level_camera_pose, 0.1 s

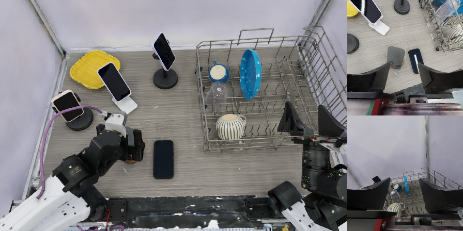R 320 572 342, 8 -44 89, 98 21 2, 87. L -170 784 350, 27 55 79, 96 -13 -24, 86. Camera 945, -3 87 50, 100 3 0
R580643335508456589598521502087 L457696338527555579596487476086

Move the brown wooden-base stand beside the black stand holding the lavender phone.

L455696340538544581592493461087
